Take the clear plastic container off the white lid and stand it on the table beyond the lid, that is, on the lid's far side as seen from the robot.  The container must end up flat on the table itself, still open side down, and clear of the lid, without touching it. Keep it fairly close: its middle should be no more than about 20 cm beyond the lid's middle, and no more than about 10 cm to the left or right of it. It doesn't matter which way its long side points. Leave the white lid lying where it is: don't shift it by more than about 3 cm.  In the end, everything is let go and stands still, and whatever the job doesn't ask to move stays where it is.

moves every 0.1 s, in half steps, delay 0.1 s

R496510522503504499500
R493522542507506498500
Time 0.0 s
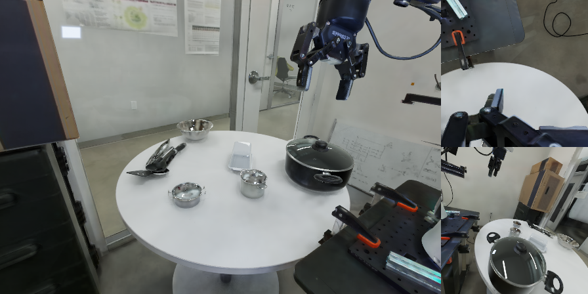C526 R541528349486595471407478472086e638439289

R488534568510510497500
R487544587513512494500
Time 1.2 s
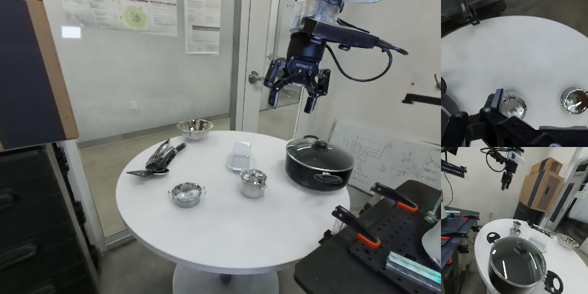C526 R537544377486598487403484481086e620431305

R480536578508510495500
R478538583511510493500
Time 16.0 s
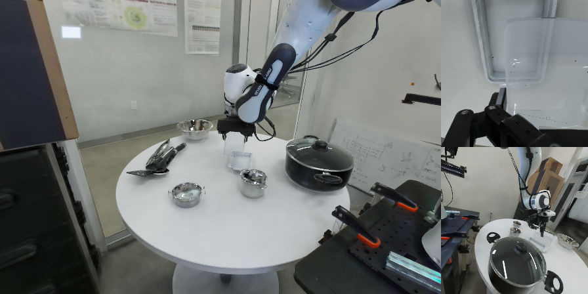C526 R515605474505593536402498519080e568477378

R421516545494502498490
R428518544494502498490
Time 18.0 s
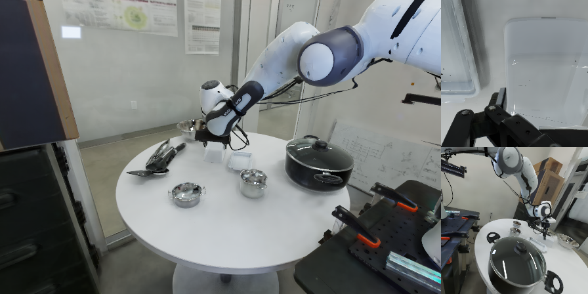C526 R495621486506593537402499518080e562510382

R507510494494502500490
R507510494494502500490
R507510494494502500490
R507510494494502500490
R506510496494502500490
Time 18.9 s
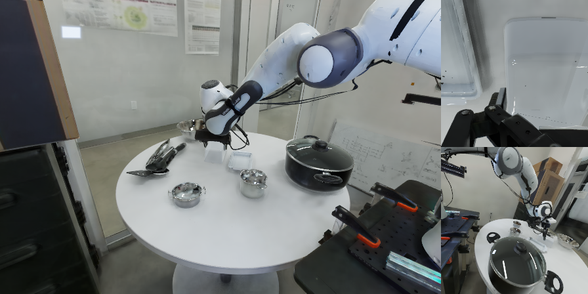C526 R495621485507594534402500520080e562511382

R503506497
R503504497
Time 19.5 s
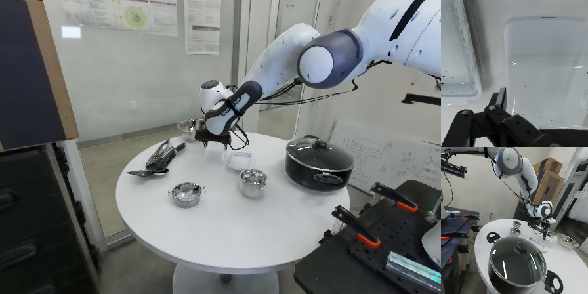C526 R495622485507594534402500520082e562511382

hold
R497492503
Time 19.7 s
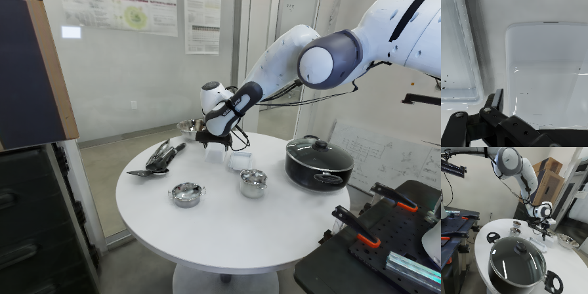C526 R496624484507594533402501520086e562512383

R493484506
R492484505
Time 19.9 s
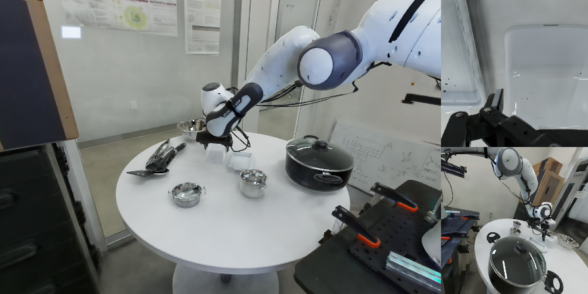C526 R496624484507594533402500520086e562512383

R495488502
R498492499
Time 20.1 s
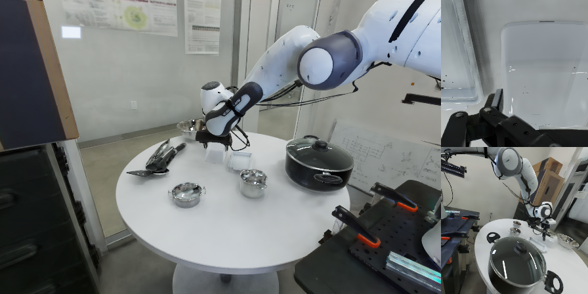C526 R496623485506594533402500520086e562512383

R501494498
R503496499
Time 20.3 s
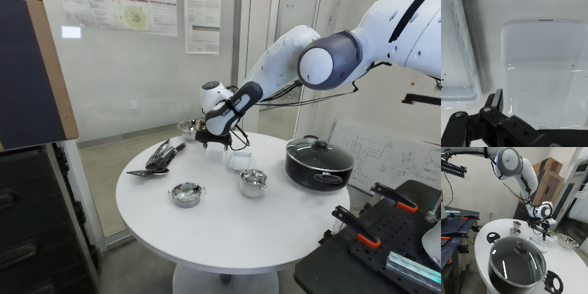C526 R495623485506594533402500520086e562512383

R503486492
R506478485
R507462475
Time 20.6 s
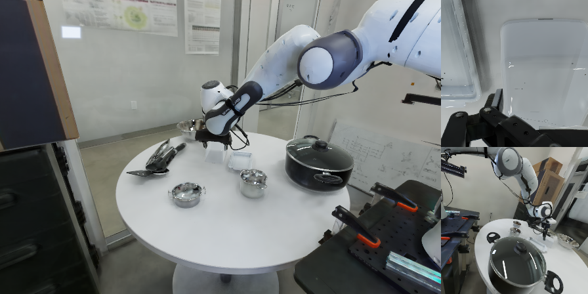C526 R495622485506594533402499520086e562512383

R508448467
R505414453
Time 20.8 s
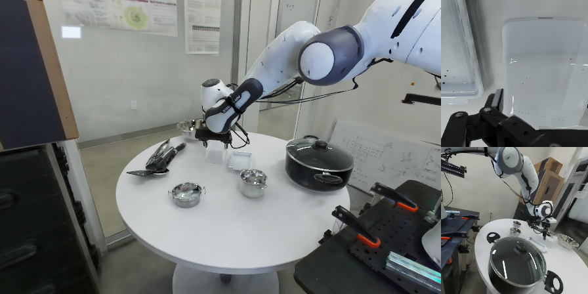C526 R495620485506594533402499519086e562509382

R503386441
R507406447
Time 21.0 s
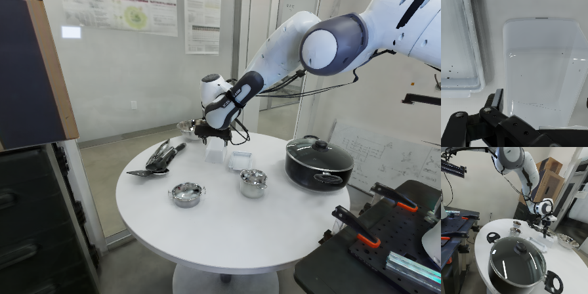C526 R494614483506594533402499519086e562503382

R512436457
R520472469
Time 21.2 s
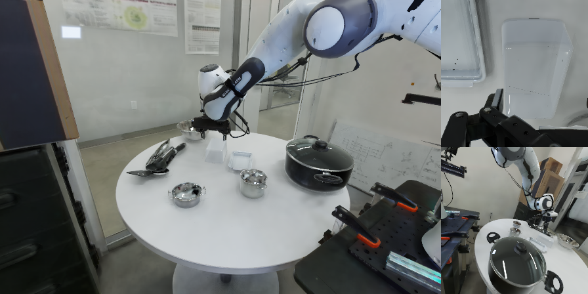C526 R493606480505594533402499518086e562495380

R522500480
R519510488
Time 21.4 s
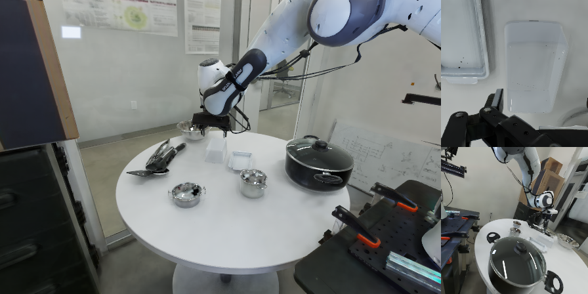C526 R493603478505595532402500517086e562491379

R513508494504504500500
R509502499504502500500
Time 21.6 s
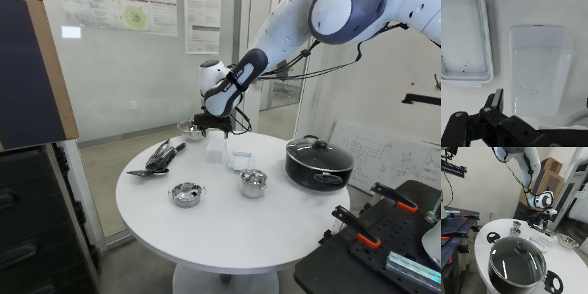C526 R495605477506595531402500518086e562490379

R504494501
R499490502
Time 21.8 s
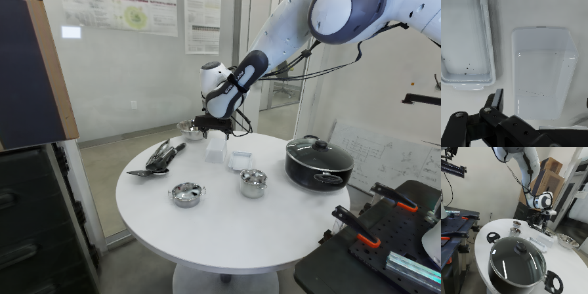C526 R496606477506595532402500519086e562490379

R499492502
R499496502
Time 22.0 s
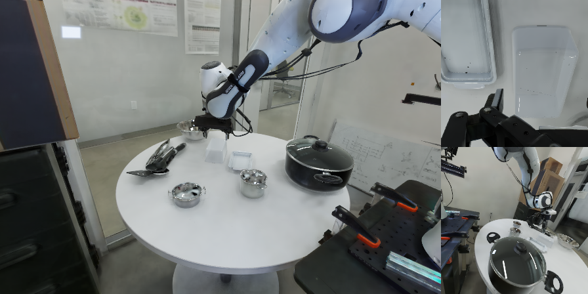C526 R496605477506594533402500519086e562489378

hold
hold
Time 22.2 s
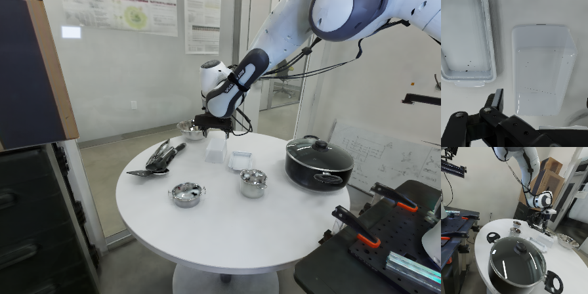C526 R495604477506594533402500519086e562489378

R499504502
R497504501
R497502501
R497502501
R497502501
R497502501
R497502501
R497502501
R497502501
R497502501
R497502501
R497502501
R497502501
R497502501
R497502501
R497502501
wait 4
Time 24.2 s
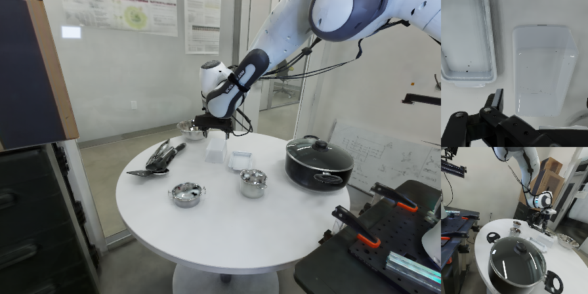C526 R496604477506594533402500519086e562489378

hold
hold
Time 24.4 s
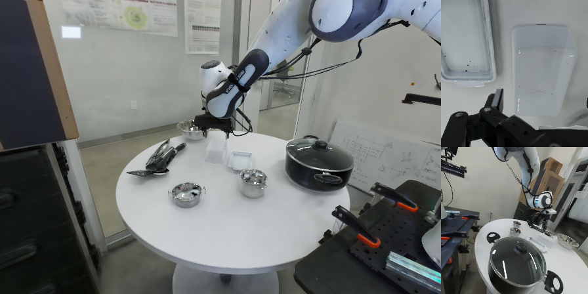C526 R495604477506594533402500519086e562489378

done
